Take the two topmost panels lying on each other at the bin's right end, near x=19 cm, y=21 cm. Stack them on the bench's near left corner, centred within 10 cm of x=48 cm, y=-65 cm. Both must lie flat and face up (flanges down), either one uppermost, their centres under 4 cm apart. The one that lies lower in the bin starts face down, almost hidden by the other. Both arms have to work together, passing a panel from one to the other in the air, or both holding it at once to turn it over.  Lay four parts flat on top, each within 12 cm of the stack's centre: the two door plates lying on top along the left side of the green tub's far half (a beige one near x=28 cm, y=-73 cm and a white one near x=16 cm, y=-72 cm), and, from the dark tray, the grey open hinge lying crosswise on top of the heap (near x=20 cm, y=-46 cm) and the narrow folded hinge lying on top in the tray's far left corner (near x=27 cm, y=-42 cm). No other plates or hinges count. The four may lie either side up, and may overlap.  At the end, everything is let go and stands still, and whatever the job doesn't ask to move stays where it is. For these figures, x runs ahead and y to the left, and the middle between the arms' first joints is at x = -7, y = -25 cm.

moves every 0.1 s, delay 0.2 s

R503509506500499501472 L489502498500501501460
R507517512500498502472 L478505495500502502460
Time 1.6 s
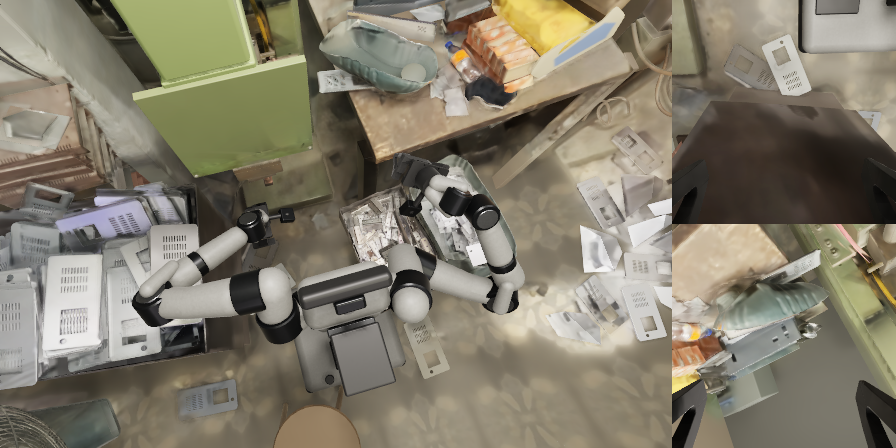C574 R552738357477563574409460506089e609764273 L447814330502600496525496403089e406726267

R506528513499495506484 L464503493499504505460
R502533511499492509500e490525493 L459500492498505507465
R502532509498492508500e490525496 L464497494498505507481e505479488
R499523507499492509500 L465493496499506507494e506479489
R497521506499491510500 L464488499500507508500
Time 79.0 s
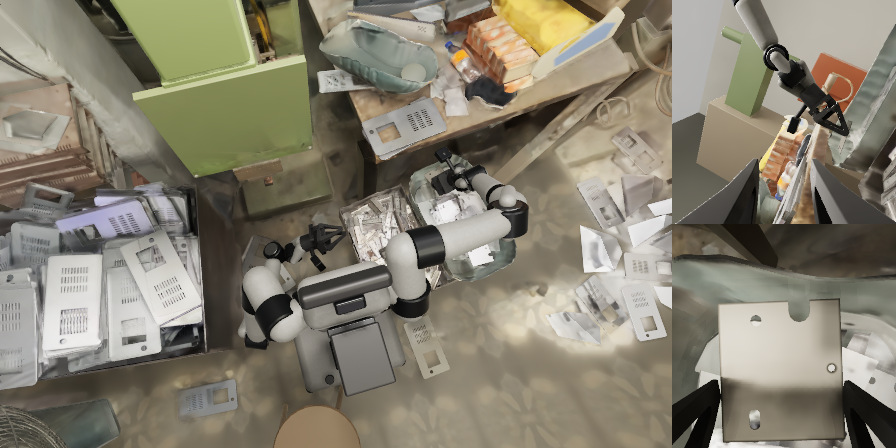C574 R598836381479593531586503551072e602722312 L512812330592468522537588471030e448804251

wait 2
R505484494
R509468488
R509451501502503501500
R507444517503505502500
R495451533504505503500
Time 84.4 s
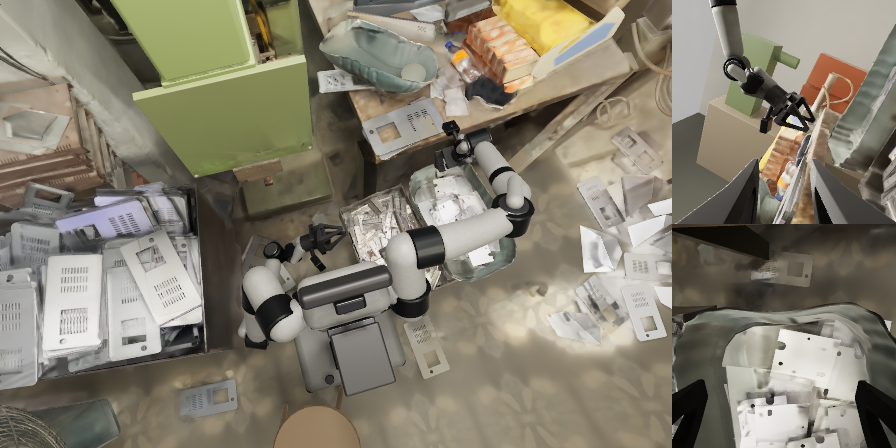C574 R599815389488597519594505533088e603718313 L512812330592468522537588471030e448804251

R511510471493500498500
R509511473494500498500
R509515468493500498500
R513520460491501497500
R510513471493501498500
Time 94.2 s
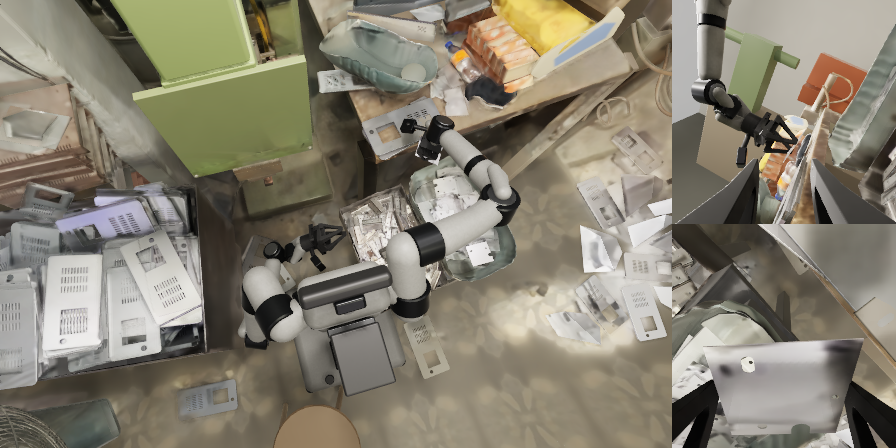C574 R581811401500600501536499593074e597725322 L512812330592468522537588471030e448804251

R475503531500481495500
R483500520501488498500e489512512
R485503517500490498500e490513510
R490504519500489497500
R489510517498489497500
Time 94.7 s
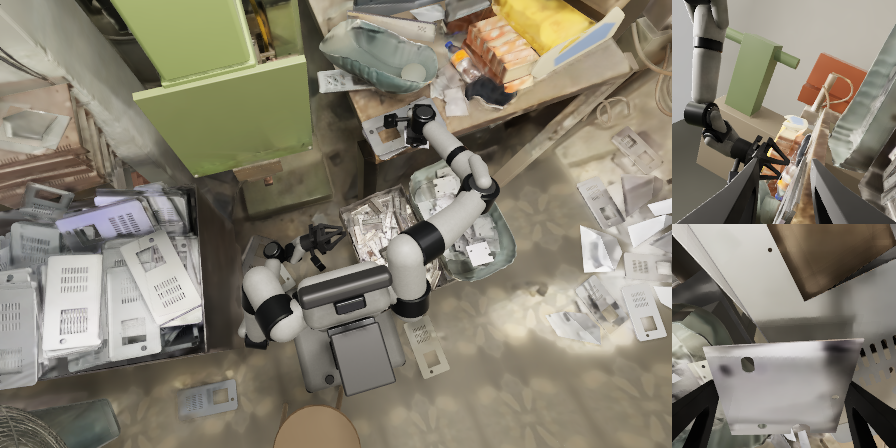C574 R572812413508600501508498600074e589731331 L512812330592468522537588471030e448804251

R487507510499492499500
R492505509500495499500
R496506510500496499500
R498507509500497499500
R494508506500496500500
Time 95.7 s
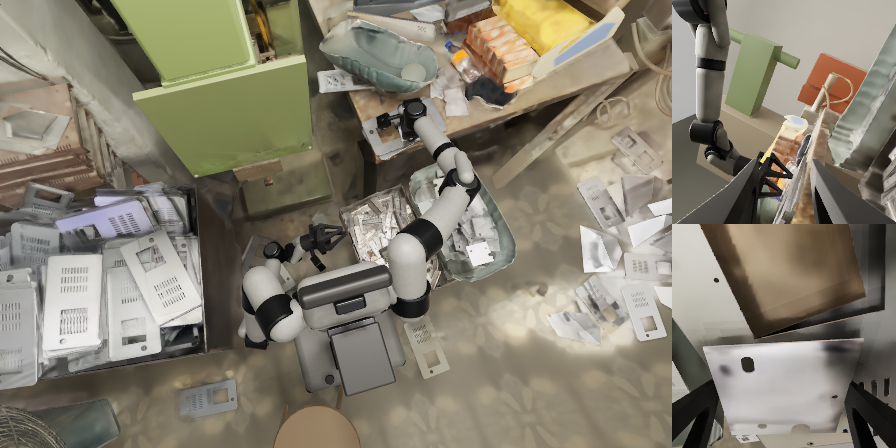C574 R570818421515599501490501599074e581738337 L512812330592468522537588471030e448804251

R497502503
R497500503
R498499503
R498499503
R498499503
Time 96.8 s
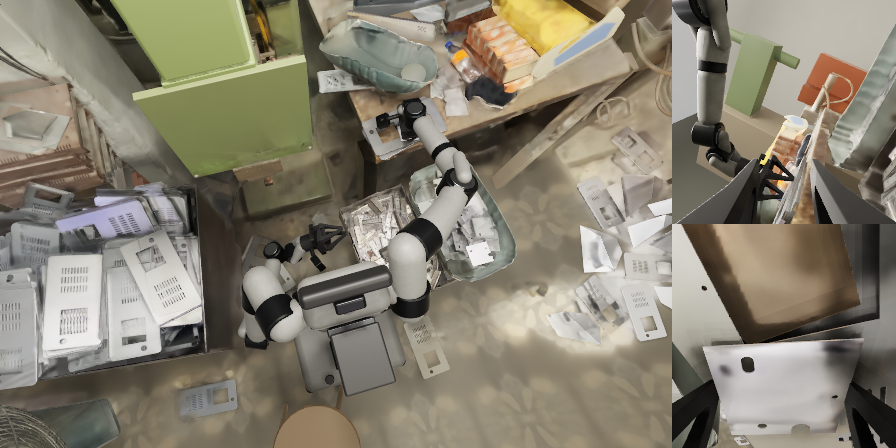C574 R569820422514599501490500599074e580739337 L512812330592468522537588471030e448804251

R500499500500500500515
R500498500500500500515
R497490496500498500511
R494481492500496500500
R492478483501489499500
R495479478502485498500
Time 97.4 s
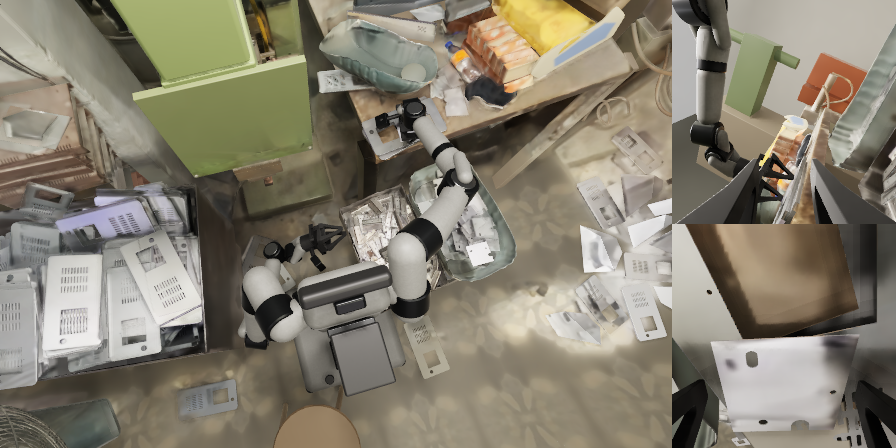C574 R567817421513599502486500599088e583736336 L512812330592468522537588471030e448804251

R496485474502482497500
R496489473502482497500
R494493472502481498500
R494495471502481498500
R495497470502481497500
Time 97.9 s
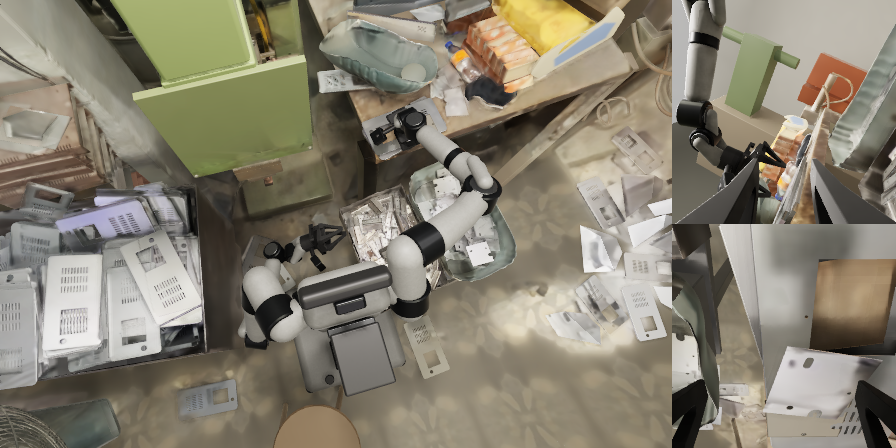C574 R561811409514599510456497590088e592728328 L512812330592468522537588471030e448804251

R493499469502481497500e516490481
R491501468502481497500e515492481
R492506465501481497500
R493509463501482497500
R492510462501482498500
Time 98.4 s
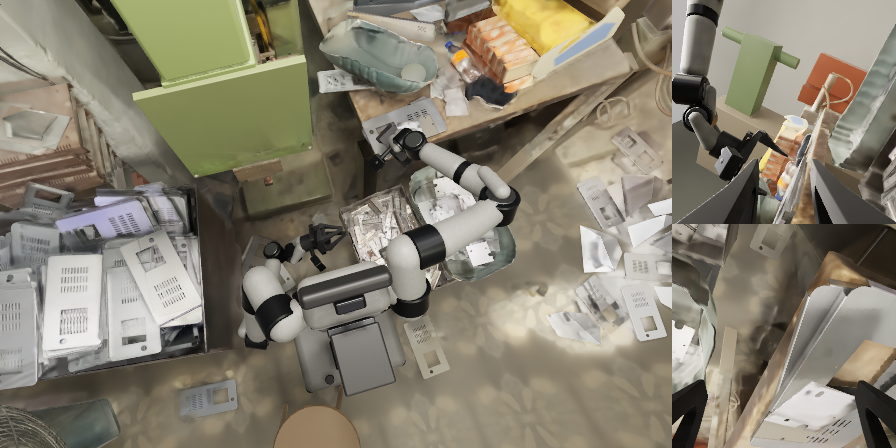C574 R555811394513597520427496568088e598722320 L512812330592468522537588471030e448804251

R494504477501489499500
R495504478500490498500
R492506472501486498500
R491508471499487499500
R493510473499489499500
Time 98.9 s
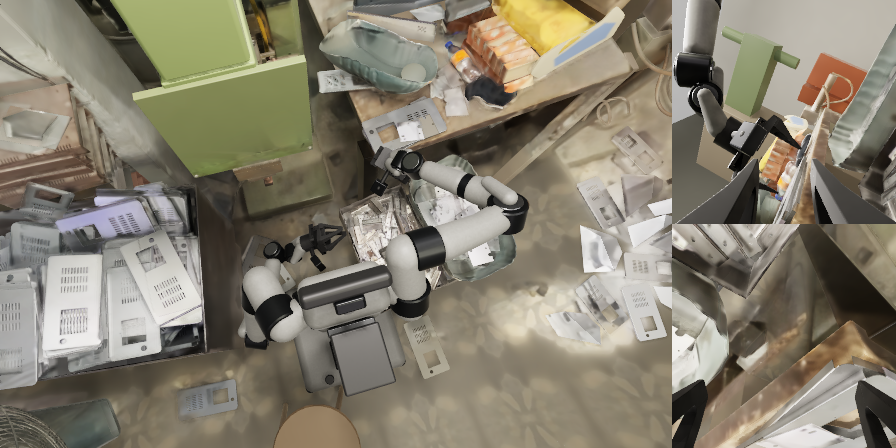C574 R552814382511596524414497550088e601720315 L512812330592468522537588471030e448804251

R492511472501487499500
R491512467499487499500
R491513468498488499500e506505493
R492514469499488499500e505506494
R492518465498488499500
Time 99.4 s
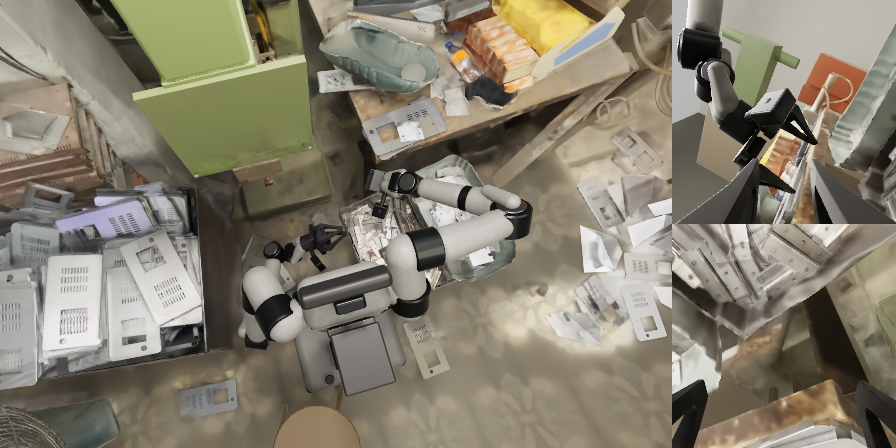C574 R546819369507596527404499529088e602719311 L512812330592468522537588471030e448804251

R492518466498488499500
R490518467498487500500
R489520465498487500500
R493513475498493500500
R492512479498495501500
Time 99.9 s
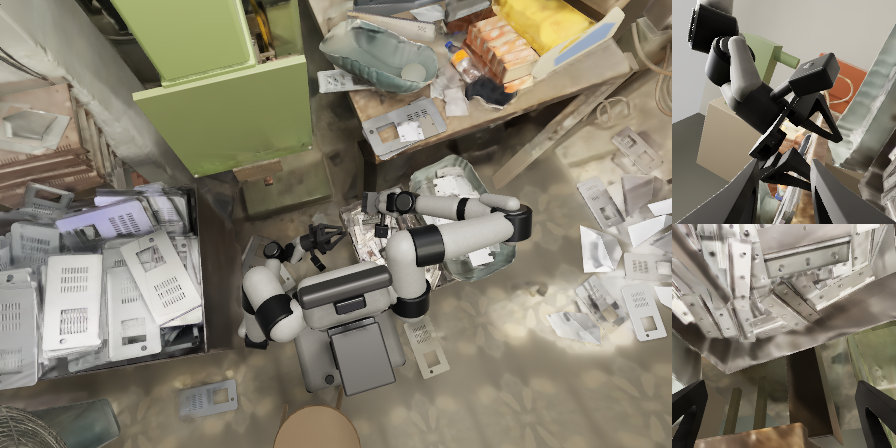C574 R542828353503596528400501504088e604722310 L512812330592468522537588471030e448804251

R492514481498494501500
R492516478497494501500
R494514481498495501500
R497511487499496500500
R498510487499497500500
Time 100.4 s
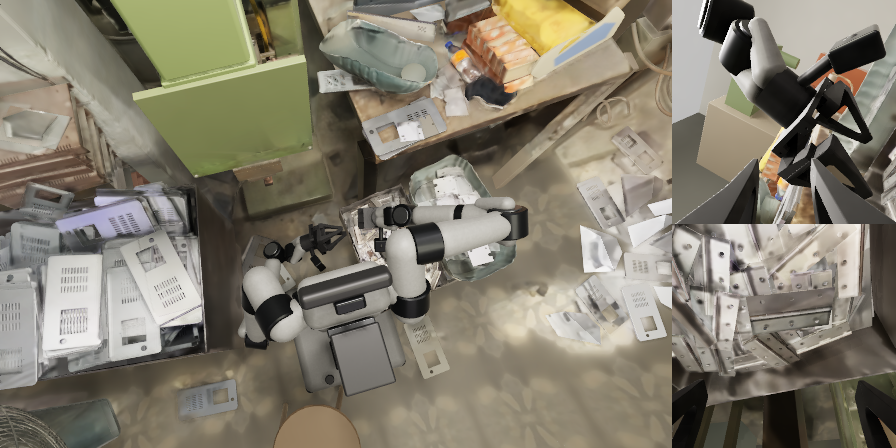C574 R538834345498596526400500494088e603726311 L512812330592468522537588471030e448804251

R498508490
R500505492e496498503
R500505497e495499505
R499504503
R498504506
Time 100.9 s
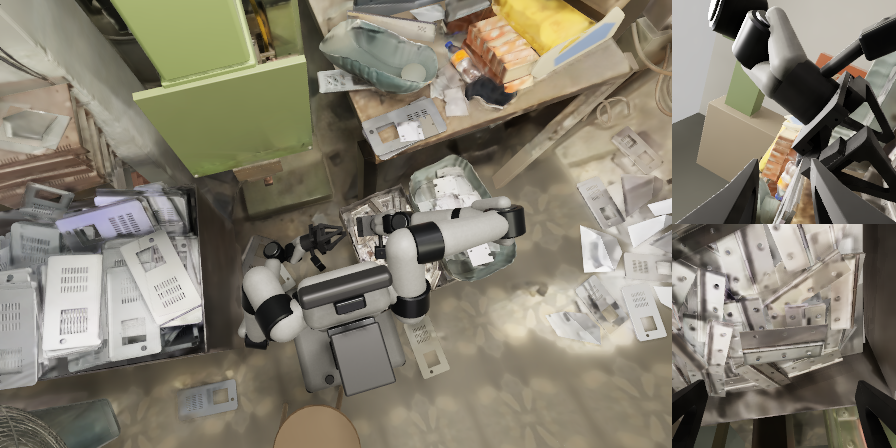C574 R538838340498597524400500490088e603728312 L512812330592468522537588471030e448804251

R499504504
R500504502
R499503501
hold
hold
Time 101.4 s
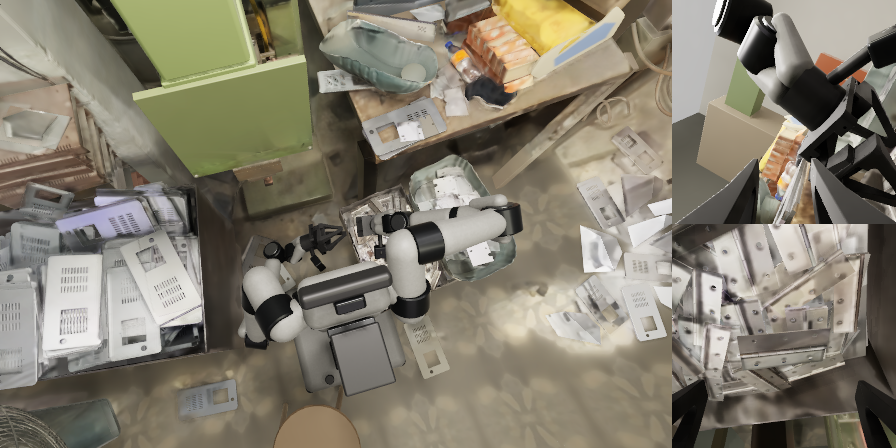C574 R538840342498597525400500490088e602729314 L512812330592468522537588471030e448804251

hold
hold
hold
hold
hold
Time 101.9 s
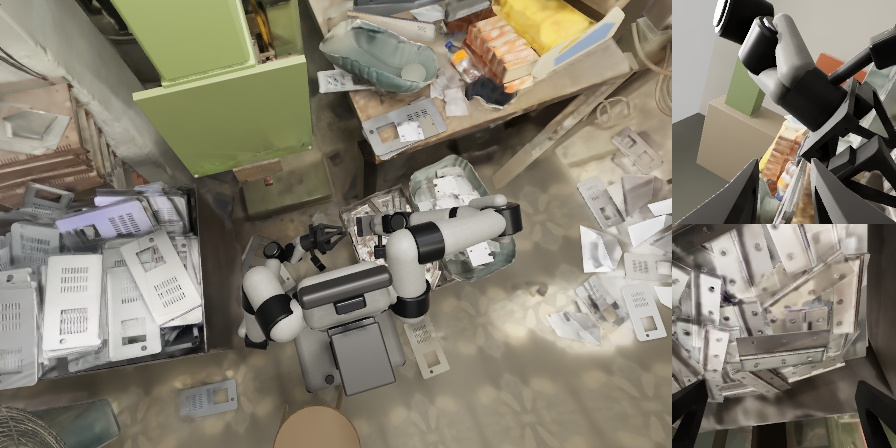C574 R538840342498597525400500491088e601730315 L512812330592468522537588471030e447804251

R499504502500500496496 L495499500
R498508504501502491500 L491497500
R496517506501503488500 L485495500
R496522505501503489500 L483495500
R497516503500502493500 L488495500
R498511501499500497500 L488495499
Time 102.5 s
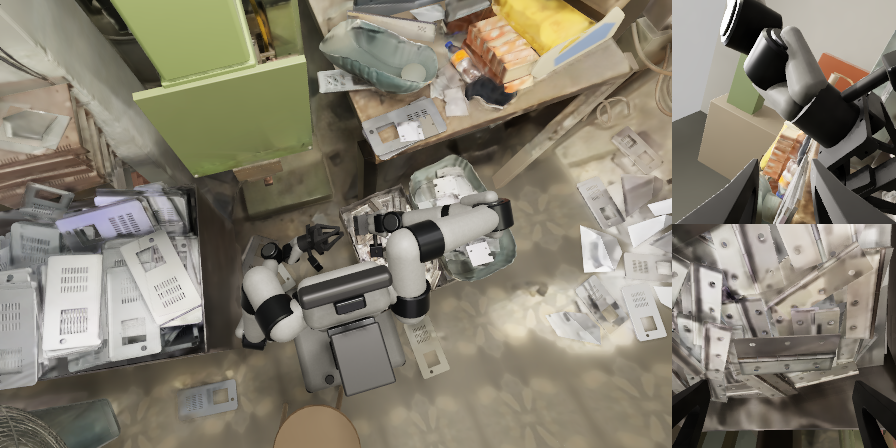C574 R537845345510596527401512494085e599735319 L508812330592467522538588470030e445803251

R501509503 L486494499
R504510502 L485494500
R502506499 L491495500
R500503500 L492495500
R499502500 L491494500
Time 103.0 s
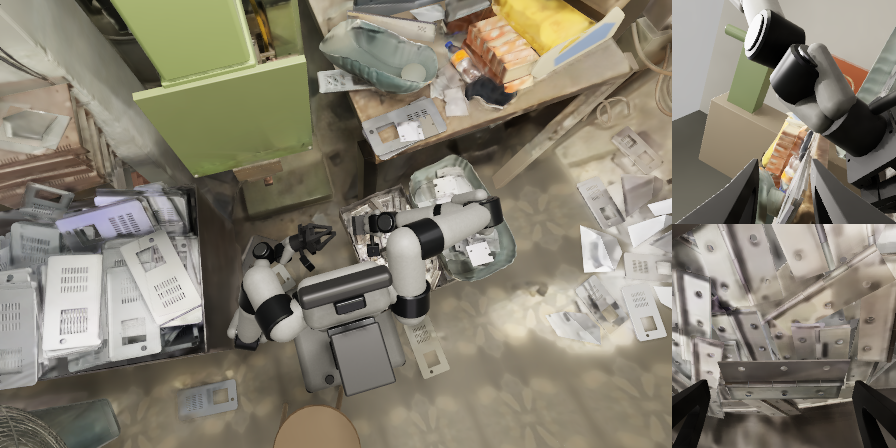C574 R537851346515595526402517495085e596741322 L503810330592469522537588470030e440801251

R500502500 L491494500
L492495500
R500501500 L493495500
L493495501
R499502500 L493495501
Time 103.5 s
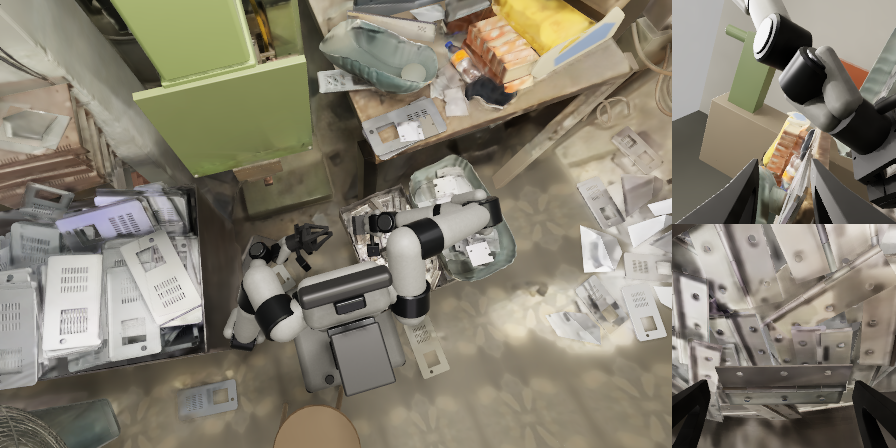C574 R537851346515595526402517495085e596741322 L500809329592469522537588470030e438800251

L493495500
L495496500
L497497500
L498497501
L498497501
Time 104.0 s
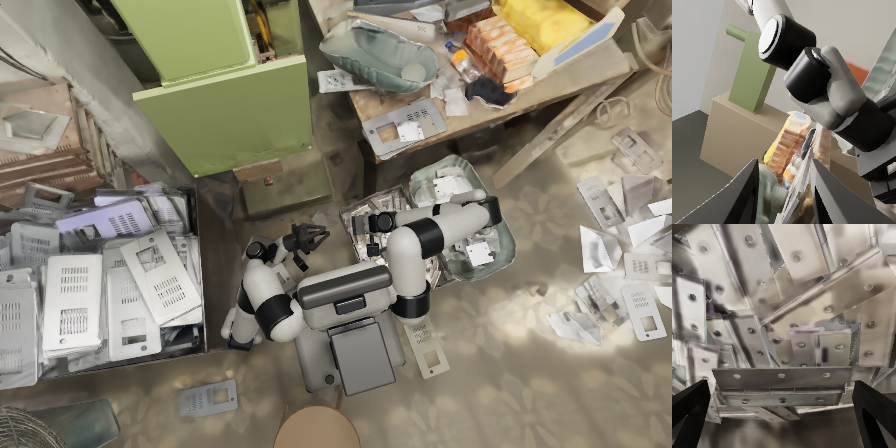C574 R537852346515595526402517495085e595742322 L498809329592469522537588470030e437799251

L498497501
L498497501
L499498500
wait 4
R500500500501500499460
R501500500501500499460
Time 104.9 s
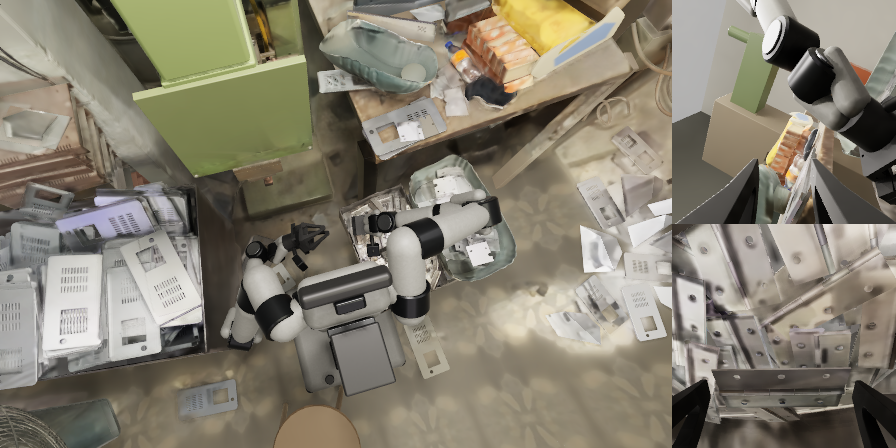C574 R537852346515595526402517495085e595742322 L498808330592468522537588471030e437799251

R501500499500501499460
R502500499500501499460
R502500499500501500460
R501493498
R499485497
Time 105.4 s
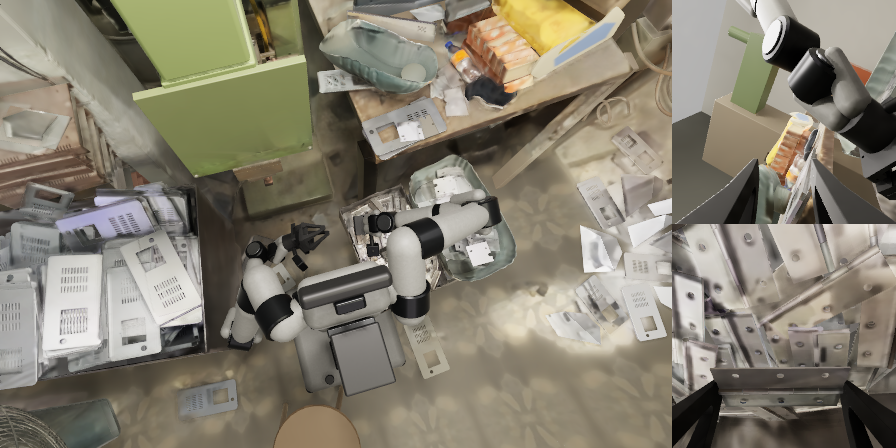C574 R537852347515595527402517495071e596741322 L498808330592468522537588471030e437799251

R498474496
R499467498
R501478499
R503492500
R503499498
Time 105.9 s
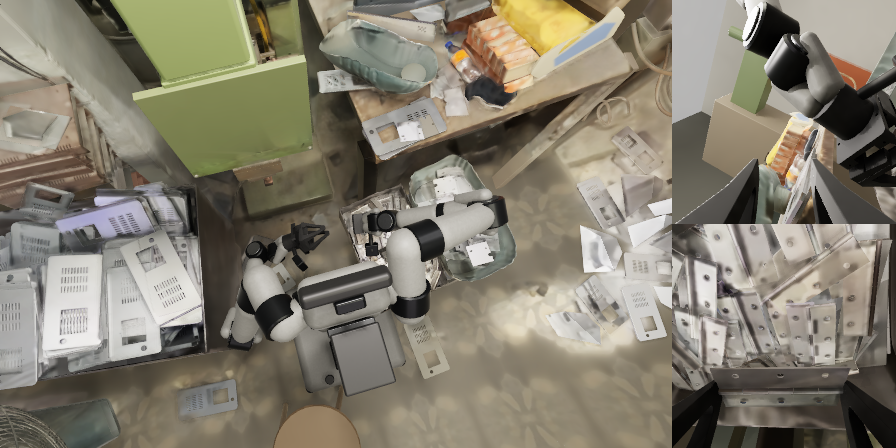C574 R535841346514595528401515495071e597736320 L498808330592468522537588471030e437799251

R503500497
R503500498
R502500498
hold
hold
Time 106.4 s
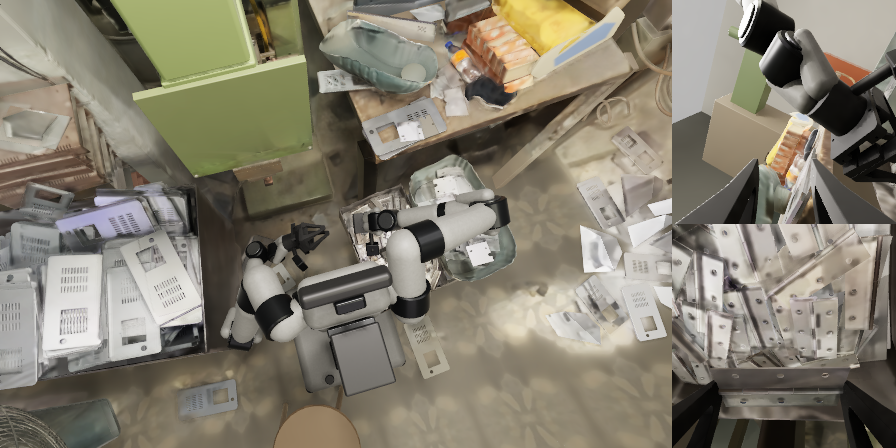C574 R536841345514595527401516495071e598735320 L498808330592468522537588471030e437799251

hold
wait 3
R500485507
R500469513499499501490
R502462531500499503490
R504462547501499505490
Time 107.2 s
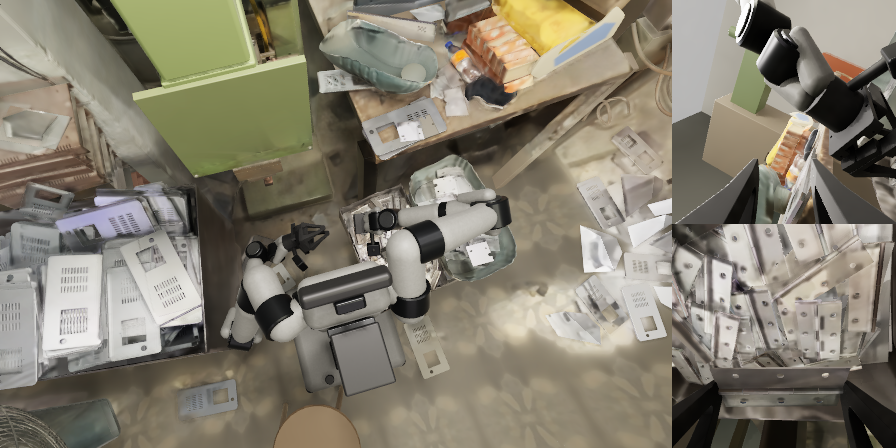C574 R537837345515596524402517494070e598732319 L498808330592468522537588471030e437799251

R506471545501499505490
R508478539501499504490
R506483532500499504490
R506483534500499504490
R507482536501499504490
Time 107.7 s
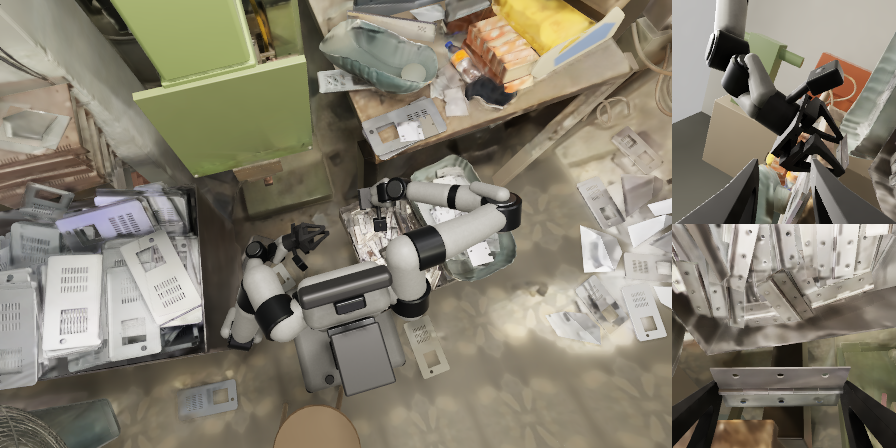C574 R540823363508597524401510491070e599722317 L498808330592468522537588471030e437799251

R506483536501498504490e501502503
R505484535500498505490e501505505
R508489532499499505490
R511495528499499504490
R506493531500497504490
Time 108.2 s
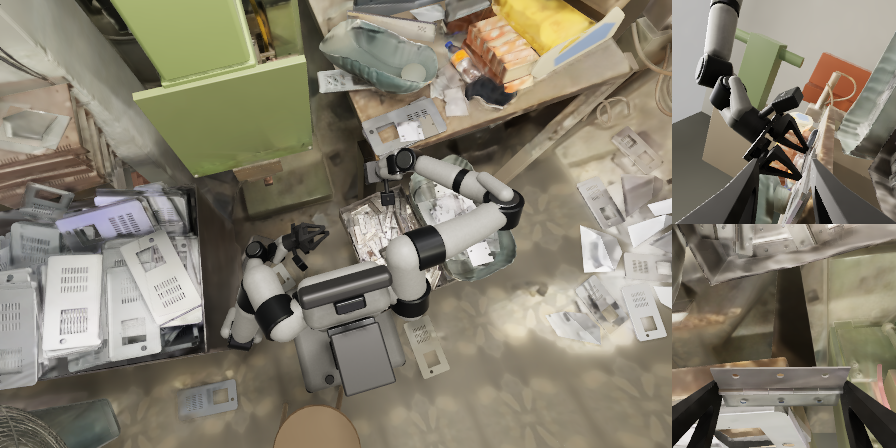C574 R544814380502597526401506488070e599721318 L498808330592468522537588471030e437799251

R504491536501496504490
R506494534500497504490
R506501531499497504490
R504507527499497503490
R502509523500497503490e493522513
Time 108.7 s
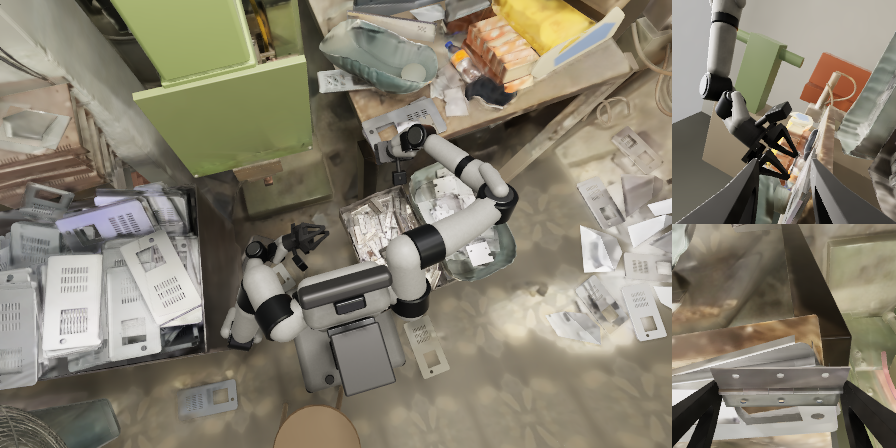C574 R551811395497597525401501485070e596724323 L498808330592468522537588471030e437799251

R500508517500497503490e494520510
R500507510
R499510506
R496510507
R496508508
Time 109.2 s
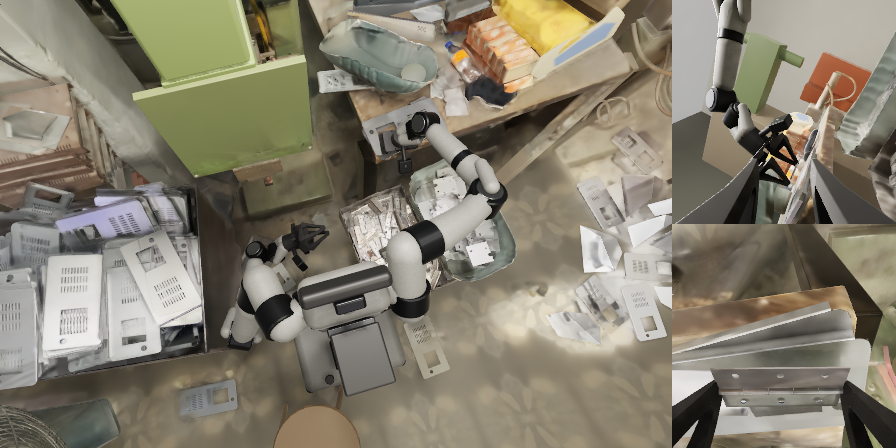C574 R554814405495597525402500481070e593731328 L498808330592468522537588471030e437799251

R497508505
R497507505
R497506504
R497506504
R496507504
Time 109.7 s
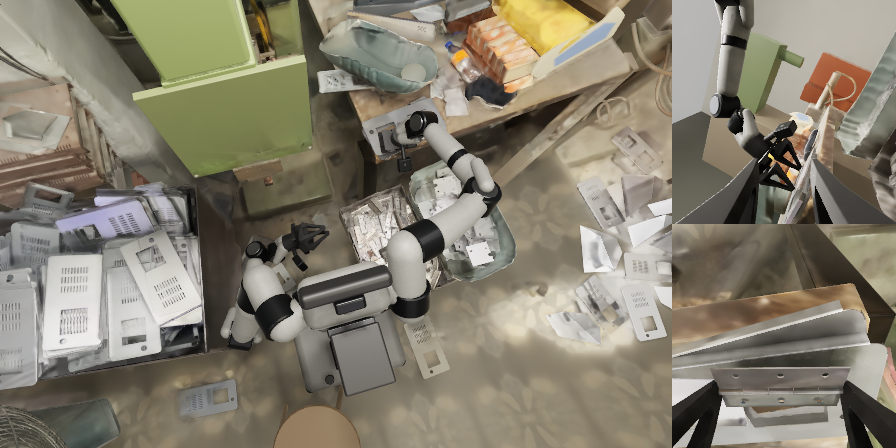C574 R554817407495597525402500481070e592733330 L498808330592468522537588471030e437799251

R496505503
R496503501
R497501501
R497500501
R497500502
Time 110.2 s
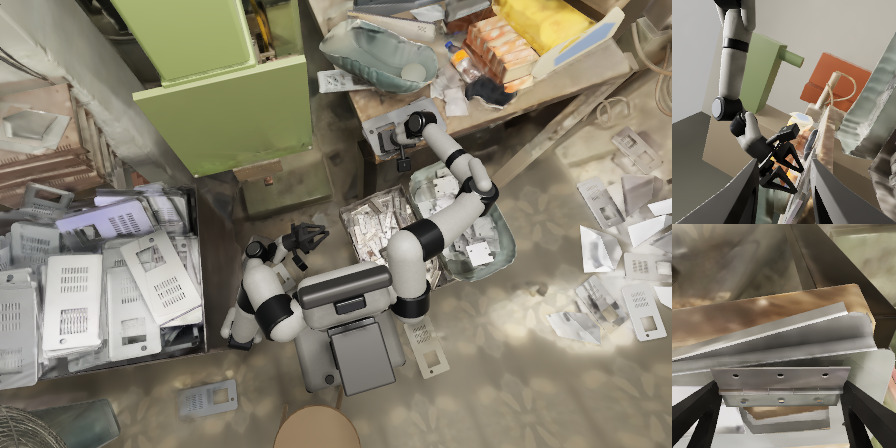C574 R554819408495597525402499481070e591735330 L498808330592468522537588471030e437799251

R497500501
R498501501
hold
hold
hold
hold
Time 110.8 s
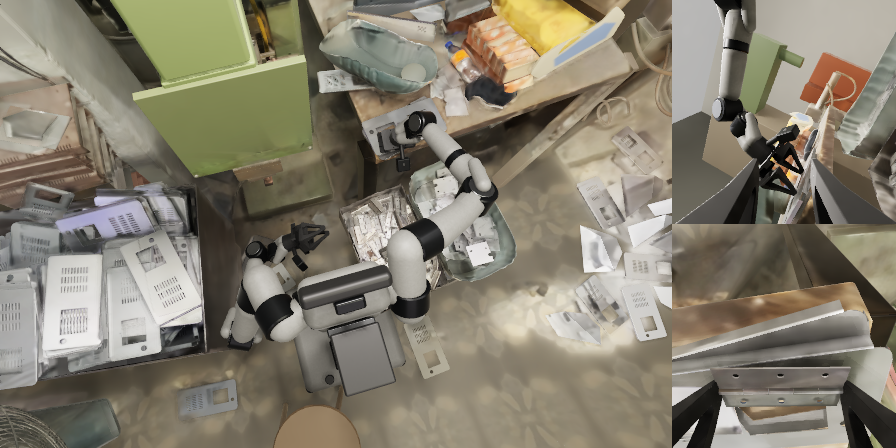C574 R553819409493597525402498481070e591735331 L498808330592468522537588471030e437799251

hold
R500499500499499500520
R500498499499499500520
R498491495500500500518
R497483490
R494484480500498498500
R493489472499496497500
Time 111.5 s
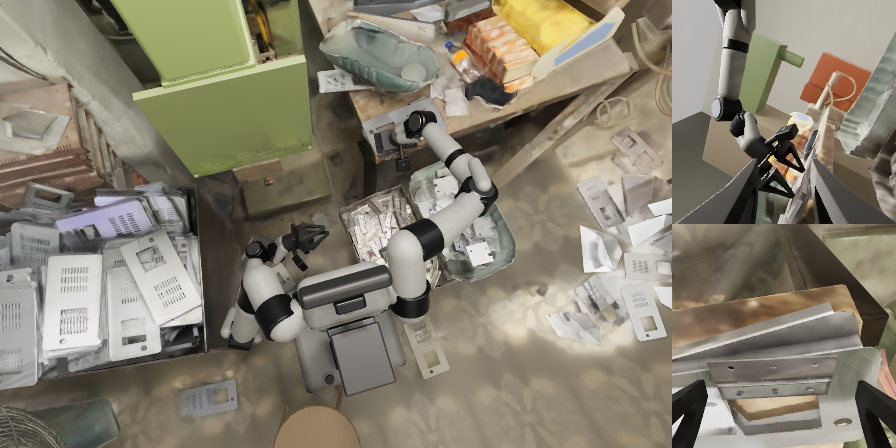C574 R552817407492597523402497480088e591735330 L498808330592468522537588471030e437799251

R491495471498496497500
R492502473499497497500
R490506472500496497500
R488510467498495497500
R489513469499496497500e508505493
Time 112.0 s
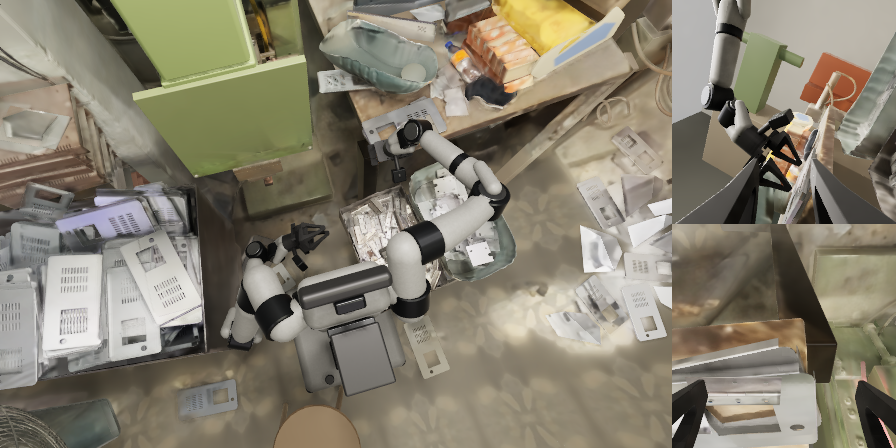C574 R546815394493598521404499474088e595729326 L498808330592468522537588471030e437799251

R489515471500497497500e508508493
R490520468499496497500
R491520468499496497500
R490521469500496497500
R490521470500497497500
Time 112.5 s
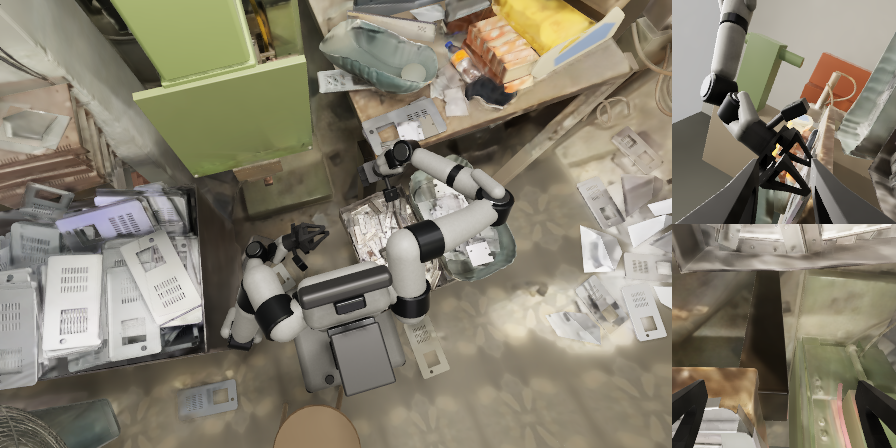C574 R538821380495598520406502466088e598731323 L498808330592468522537588471030e437799251

R490523470500497497500
R489524471501496498500
R489524471501496498500
R492514480
R493514485e501515499
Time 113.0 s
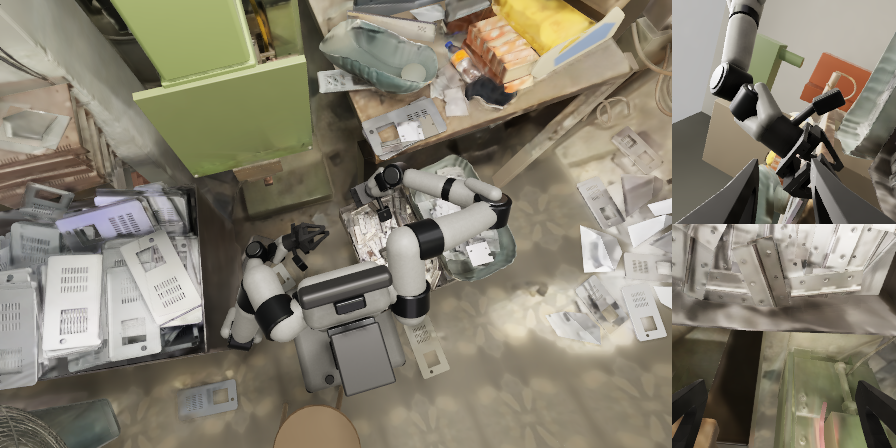C574 R533833365498598521409507460088e599736322 L498808330592468522537588471030e437799251

R494515488501499499500e501517499
R493518484
R494515486
R495511489
R496510490500499499500
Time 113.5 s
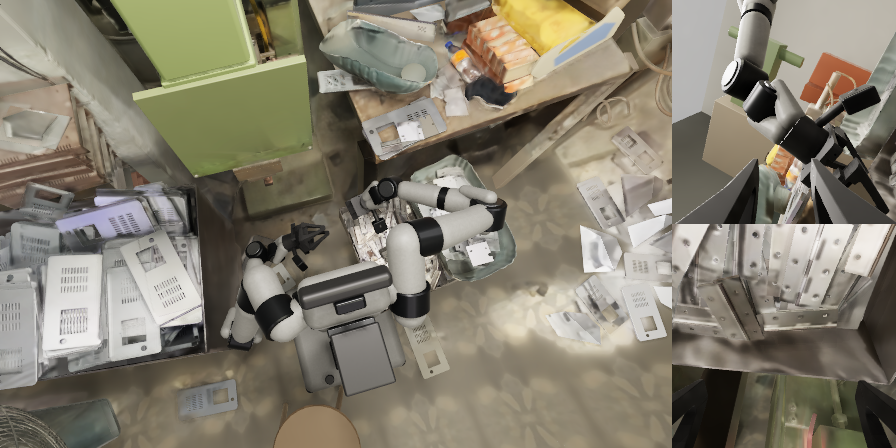C574 R530839360498598521410508458088e598742322 L498808330592468522537588471030e437799251

R496507492
R498507494
R500508497
R500509498
R500508499
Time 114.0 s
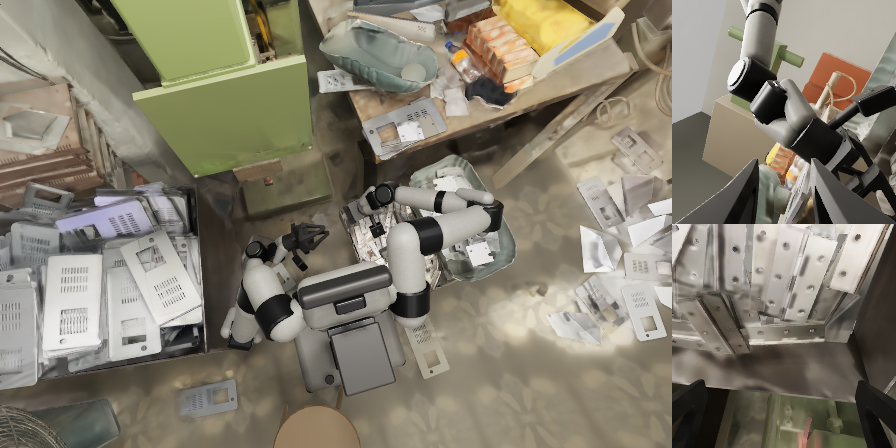C574 R528842357498598522410508457088e598745322 L498808330592468522537588471030e437799251

R500506499
R500504499
R500503499
R500502499
R500501498
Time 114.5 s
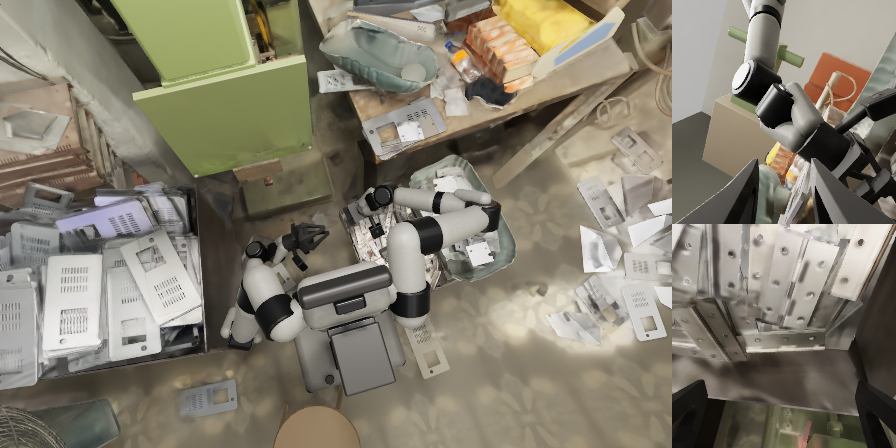C574 R528845357499598522410508457088e597747322 L498808330592468522537588471030e437799251

hold
R499513502
R499522504499499500500
R498525503
R496514503
R497511504
R500511503
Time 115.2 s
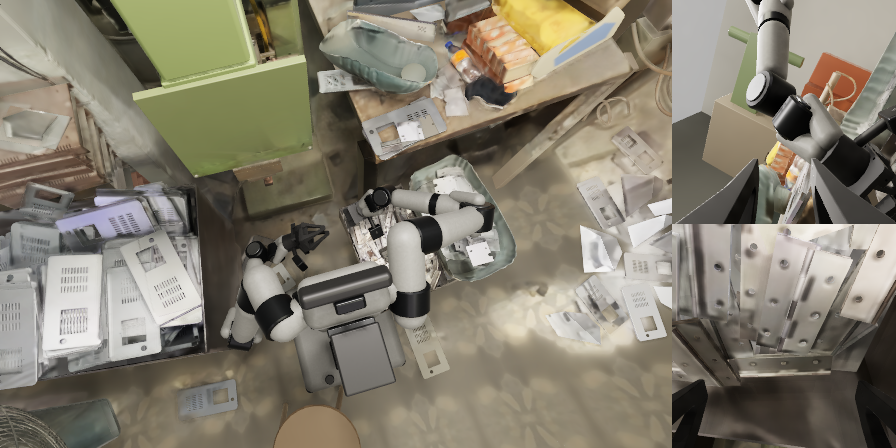C574 R528853359499598521410508457088e595752323 L498808330592468522537588471030e437799251

R501511502
R499509501
R499507502
R499506503
R500507501e499509498
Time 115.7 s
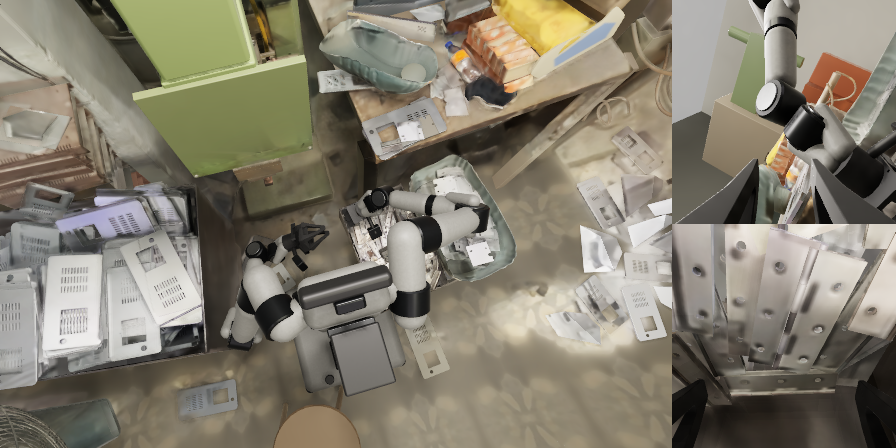C574 R528858360498598521410508457088e593756323 L498808330592468522537588471030e437799251

R500508501e499510497
R500505499
R500503498
hold
hold
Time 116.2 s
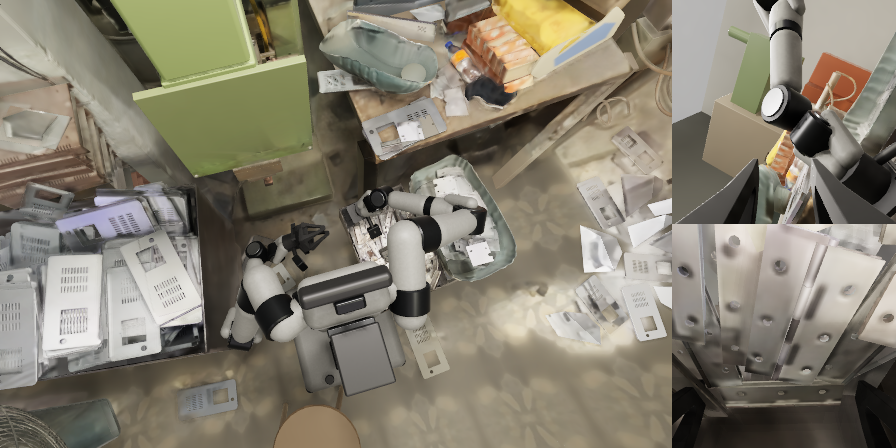C574 R528860361499598521410508457088e593759323 L498808330592468522537588471030e437799251

hold
R500501499500499500460
R500501499500500500460
R499501497499500500460
R499501497499500500460
R499501497499500500460
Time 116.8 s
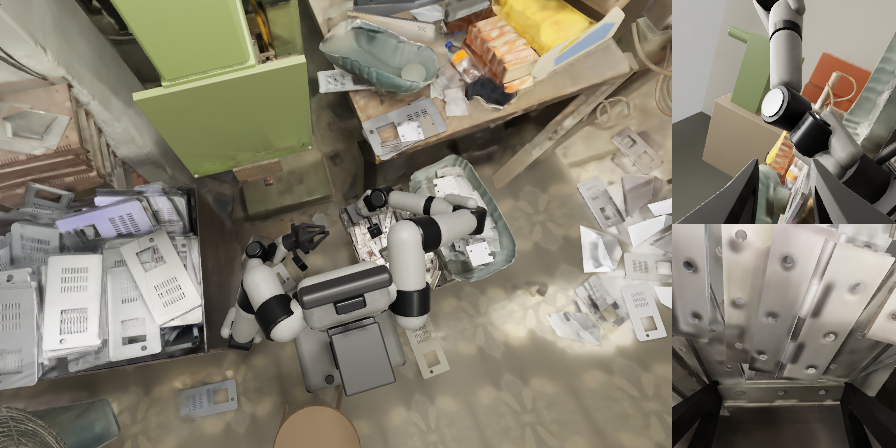C574 R528860361499598522411509456070e592759323 L498808330592468522537588471030e437799251

R499501497499500500460
R499490495
R499479493
R501460493
R507448494
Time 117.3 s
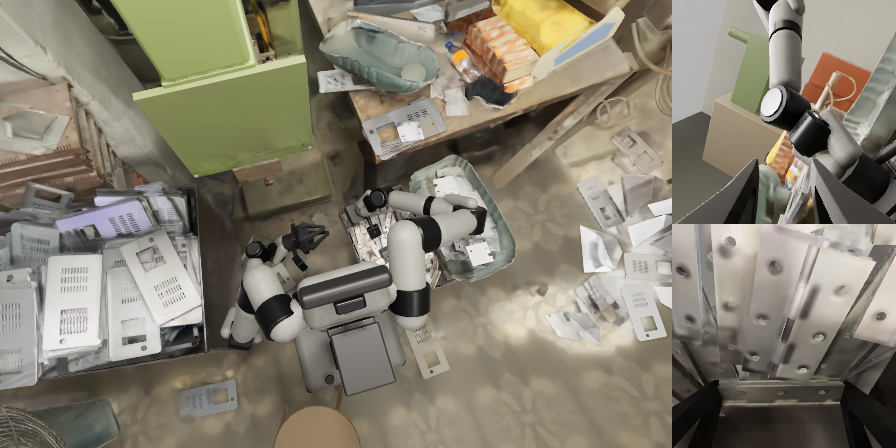C574 R526858359497598519410506456070e593757323 L498808330592468522537588471030e437799251

R507464499503500498490
R506486504503500498490e506492496
R506500501e503502497
R504499501
R503497503
